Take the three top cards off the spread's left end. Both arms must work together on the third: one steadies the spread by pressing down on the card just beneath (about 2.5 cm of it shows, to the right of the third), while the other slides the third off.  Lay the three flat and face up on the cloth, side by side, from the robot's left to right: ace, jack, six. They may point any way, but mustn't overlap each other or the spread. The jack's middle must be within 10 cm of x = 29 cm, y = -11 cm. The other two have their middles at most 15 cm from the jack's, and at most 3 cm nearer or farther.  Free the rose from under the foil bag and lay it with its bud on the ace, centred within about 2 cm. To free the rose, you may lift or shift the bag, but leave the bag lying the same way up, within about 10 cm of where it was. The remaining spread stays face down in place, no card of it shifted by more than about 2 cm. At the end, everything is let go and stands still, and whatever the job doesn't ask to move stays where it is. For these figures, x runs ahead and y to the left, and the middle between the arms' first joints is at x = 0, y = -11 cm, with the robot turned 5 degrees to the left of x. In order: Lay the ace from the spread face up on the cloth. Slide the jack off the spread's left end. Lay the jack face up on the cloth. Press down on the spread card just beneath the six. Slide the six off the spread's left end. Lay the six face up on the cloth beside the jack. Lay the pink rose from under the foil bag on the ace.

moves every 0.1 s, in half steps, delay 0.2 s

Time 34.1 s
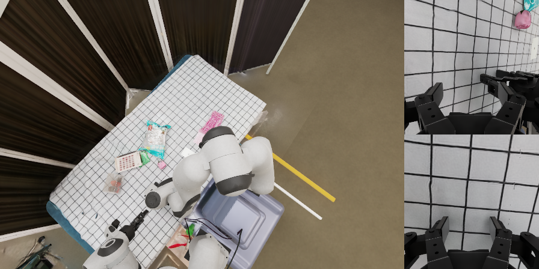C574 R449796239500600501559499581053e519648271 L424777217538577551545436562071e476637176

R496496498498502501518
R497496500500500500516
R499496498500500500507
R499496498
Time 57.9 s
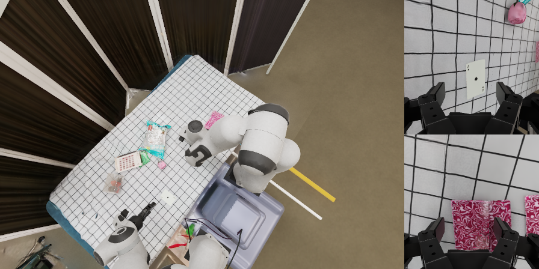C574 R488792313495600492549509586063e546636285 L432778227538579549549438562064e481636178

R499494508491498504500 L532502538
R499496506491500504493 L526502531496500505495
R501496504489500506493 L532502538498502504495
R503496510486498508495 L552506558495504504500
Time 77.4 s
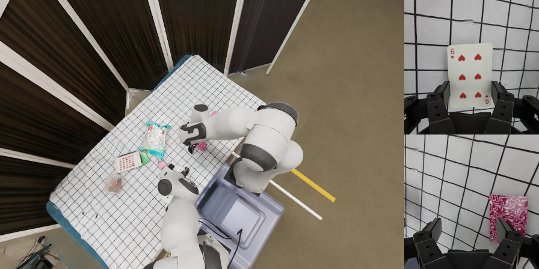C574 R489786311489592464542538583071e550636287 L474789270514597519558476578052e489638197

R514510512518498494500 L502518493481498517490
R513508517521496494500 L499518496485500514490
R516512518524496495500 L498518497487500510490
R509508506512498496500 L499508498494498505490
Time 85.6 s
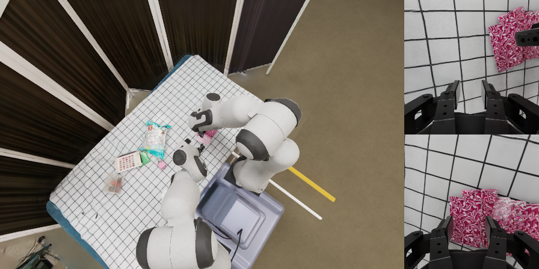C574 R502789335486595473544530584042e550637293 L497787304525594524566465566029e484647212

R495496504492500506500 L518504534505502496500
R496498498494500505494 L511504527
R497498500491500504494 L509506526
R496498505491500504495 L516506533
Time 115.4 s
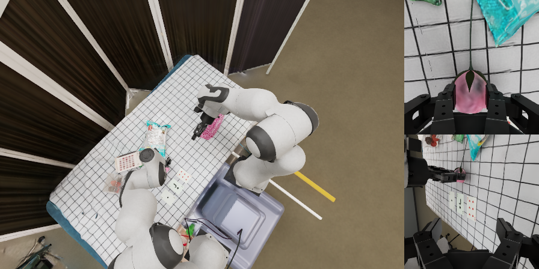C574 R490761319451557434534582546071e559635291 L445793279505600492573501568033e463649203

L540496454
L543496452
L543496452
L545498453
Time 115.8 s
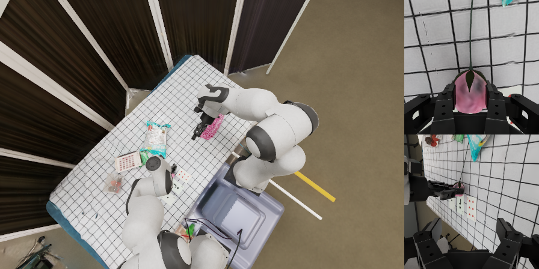C574 R490761319451557434534582546071e559635291 L454793270506600492573501568033e469645199

L542498456499500498490
L542496453
L542496453
L542496453
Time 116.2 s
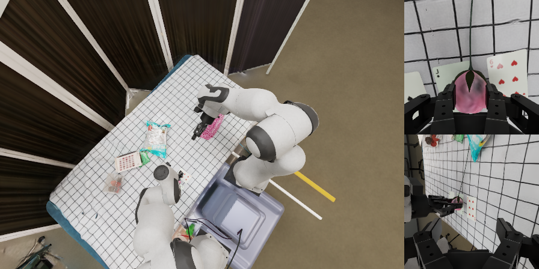C574 R490761319451557434534582546071e559635291 L463793260506599492573501568033e477641195

L539496450501498502490
L537492449503494500490
L525496461
L488488471504488505490
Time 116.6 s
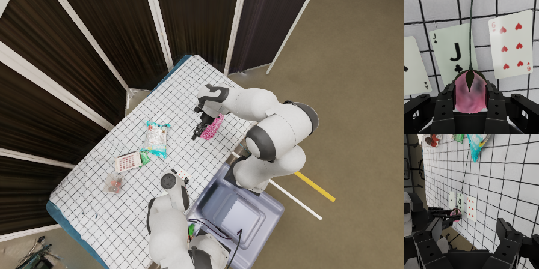C574 R490761319451557434534582546071e559635291 L470792252506599492573501568033e486637192

L458482482505476506490
L436486476505474504490
L437496473501480502490
L442504484502484499490
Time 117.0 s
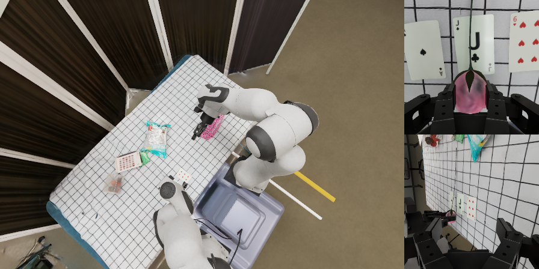C574 R490761319451557434534582546071e559635291 L467790244504600496563501578033e497635188

L449506489500488500490
L460508490500490500490
L466508491499492498490
L470508493500494497490
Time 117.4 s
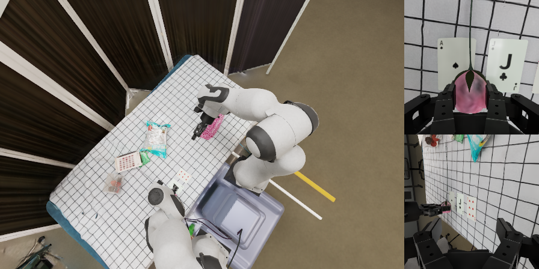C574 R490761319451557434534582546071e559635291 L456790240504600497554500584033e493635187

L478506494
L485504497500496500490
L490508497
L493512500
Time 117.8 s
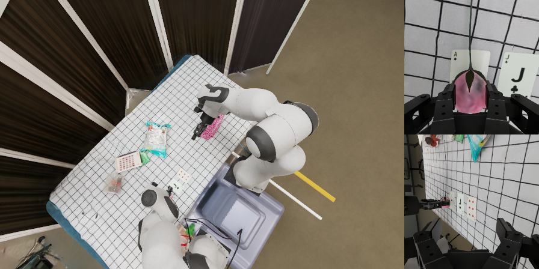C574 R490761319451557434534582546071e559635291 L451791239506600497551500586033e487636187

L493516500
L492514499
L494514499
L497508500
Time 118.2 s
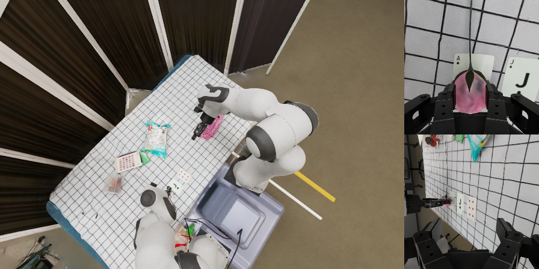C574 R490761319451557434534582546071e559635291 L449793239506600497550500587033e482637188

hold
hold
hold
L500500500500498500538
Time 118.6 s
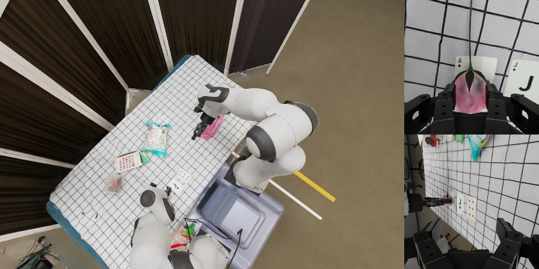C574 R490761319451557434534582546071e559635291 L449795238506600497550500587033e479638188

L500498500500498500538
L500496500500500500537
L500494500500500500528
L502452499498500501520
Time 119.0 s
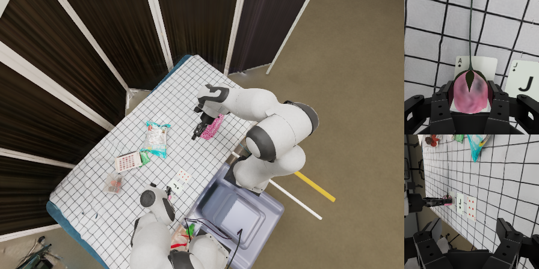C574 R490761319451557434534582546071e559635291 L449795238506600497549500587047e481638188

L502412499500500500511
L505382496
L509386498
L503442498
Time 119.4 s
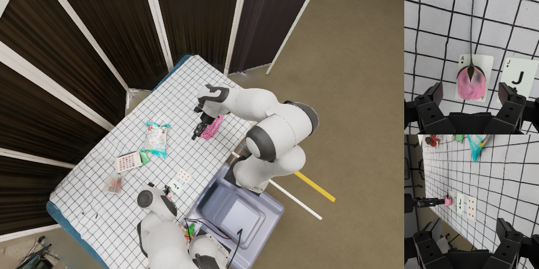C574 R490761319451557434534582546071e559635291 L448783239505600497549500587071e496635186

L496488495
L500512497
L497506500
hold
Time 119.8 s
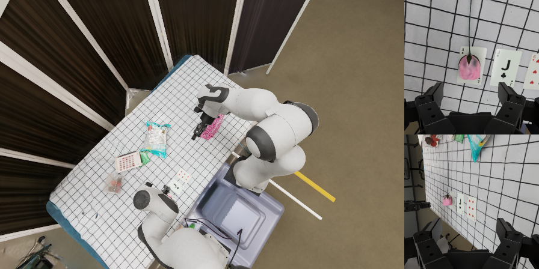C574 R490761319451557434534582546071e559635291 L449772239506600497549500587070e516636180

hold
hold
hold
hold
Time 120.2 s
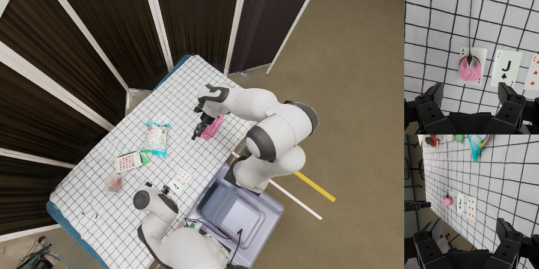C574 R490761319451557434534582546071e559635291 L449772239506600497549500587070e515635181

hold
hold
hold
hold
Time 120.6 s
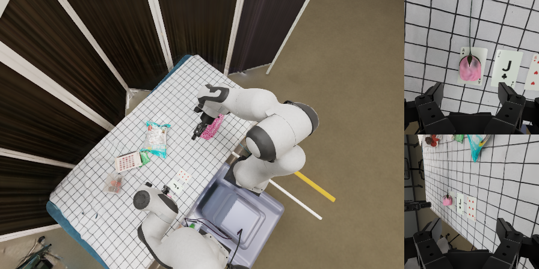C574 R490761319451557434534582546071e559635291 L449772238506600497549500587070e515635181

hold
hold
hold
hold
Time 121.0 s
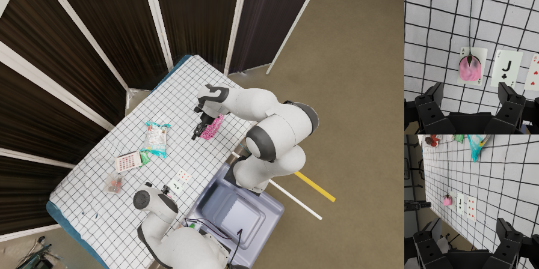C574 R490761319451557434534582546071e559635291 L449772239506600497549500587070e515635181

hold
hold
hold
hold
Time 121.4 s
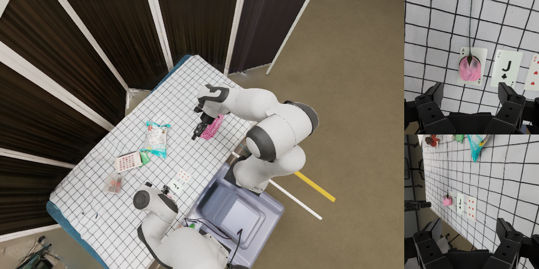C574 R490761319451557434534582546071e559635291 L449772239506600497549500587070e515635181

done
